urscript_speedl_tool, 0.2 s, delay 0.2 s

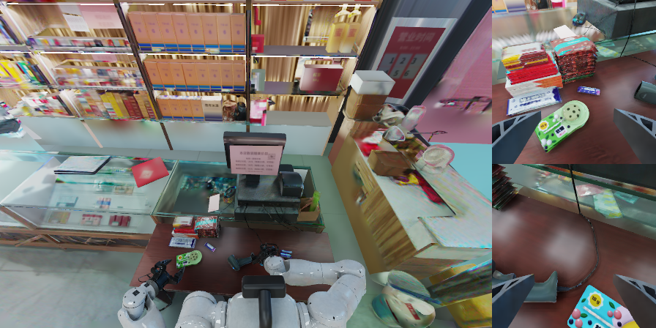R 85 1177 416, -25 74 62, 93 0 37, 83. L -361 1075 318, 31 59 75, 93 -1 -38, 90. Camera 1290, 0 72 70, 100 0 0

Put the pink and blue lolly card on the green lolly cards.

speedl(in_tool([-0.135, 0.176, 0.014, -0.26, 0.08, 0.24]), a=5) # right
rq_move(17) # right
speedl(in_tool([0.000, 0.000, 0.000, 0.00, 0.00, 0.00]), a=5) # left
rq_move(0) # left
